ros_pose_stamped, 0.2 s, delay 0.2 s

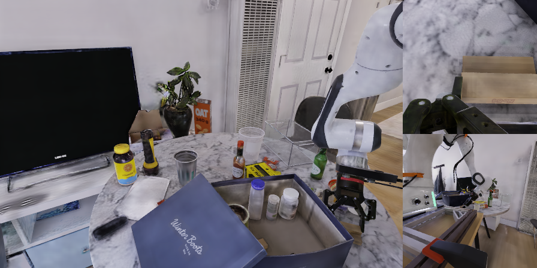R 305 -80 22, -29 64 -71, 91 42 0, 75. Camera 254 579 577, 65 -62 -43, -69 -72 0
pose: {position: {x: 0.3046, y: -0.0796, z: 0.0216}, orientation: {x: -0.497, y: -0.781, z: -0.205, w: 0.318}}
gripper: {position: 0.0754}

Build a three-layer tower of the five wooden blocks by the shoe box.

pose: {position: {x: 0.3072, y: -0.0825, z: 0.0113}, orientation: {x: -0.499, y: -0.783, z: -0.198, w: 0.314}}
gripper: {position: 0.0352}
